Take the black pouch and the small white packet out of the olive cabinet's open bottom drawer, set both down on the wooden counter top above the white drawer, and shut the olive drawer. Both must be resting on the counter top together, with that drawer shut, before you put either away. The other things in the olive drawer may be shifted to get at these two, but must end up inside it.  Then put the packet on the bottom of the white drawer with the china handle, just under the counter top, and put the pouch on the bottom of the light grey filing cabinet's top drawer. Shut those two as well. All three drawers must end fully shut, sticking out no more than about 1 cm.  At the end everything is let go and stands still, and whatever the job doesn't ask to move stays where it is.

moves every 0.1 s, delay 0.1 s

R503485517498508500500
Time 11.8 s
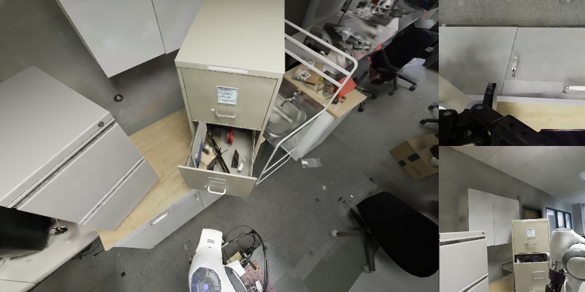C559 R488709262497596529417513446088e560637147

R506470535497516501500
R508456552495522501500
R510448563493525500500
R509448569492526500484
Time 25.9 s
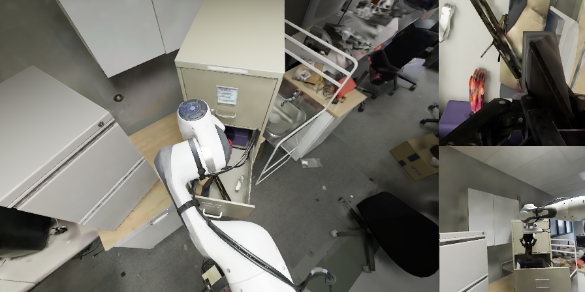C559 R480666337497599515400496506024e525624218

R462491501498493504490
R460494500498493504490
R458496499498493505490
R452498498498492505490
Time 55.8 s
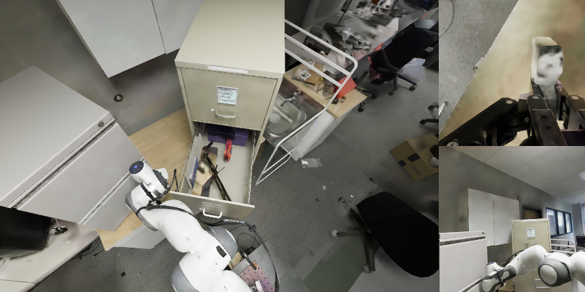C559 R418773334508600500408508538015e488668249

R497524510
R497520510
R497519509503500500490
R498517509503500500490
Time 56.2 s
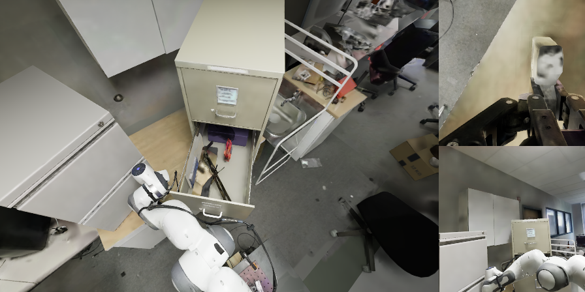C559 R417779334509600499408509538015e486672250

R498515509503500500490
R498513509504500501490
R498512509504500501490
R498511508503500501490
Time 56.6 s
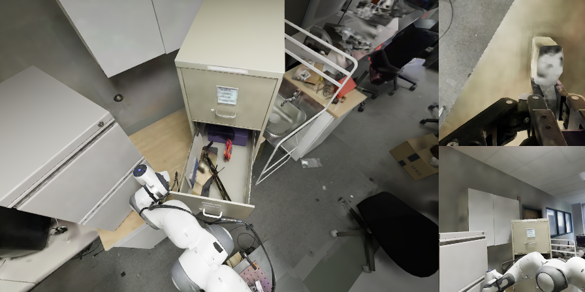C559 R417783335509600499408508538015e486675251

R499511507503500500490
R498510507503500500490
R498507507503500500490
R498505508504500501490
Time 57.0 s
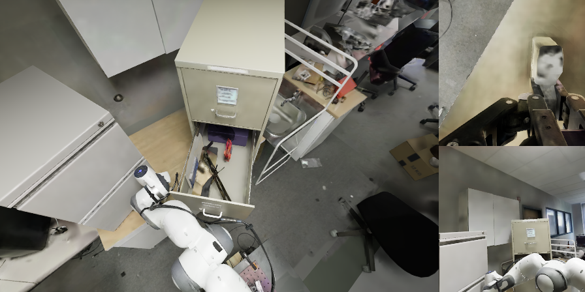C559 R417785335509600499408509538015e486676251

R498504507504500501490
R499504507503500500490
R500504506
R500504506
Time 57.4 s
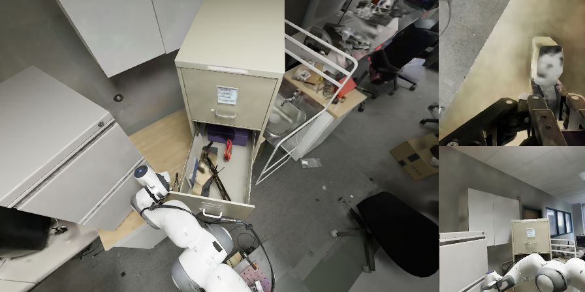C559 R417785335509600500408508538015e486676251

R500504505
R500504504
R500504502
R500504501
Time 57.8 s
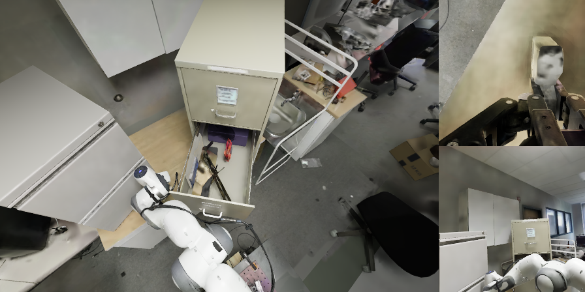C559 R417785337509600502407508537015e486676251

R500504500
R499504500
R499503499
R499503499500501501530
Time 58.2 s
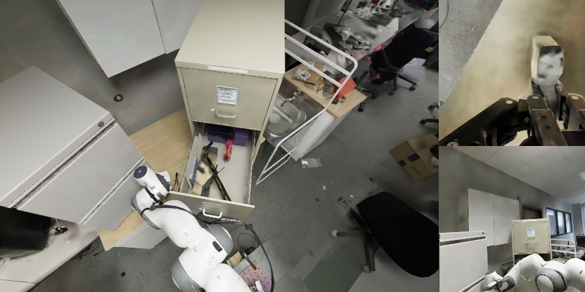C559 R417785337509600502408508538015e485677251

R500503499500501501530
R500503498500501501530
R501500498499500500521
R501496498499500500512
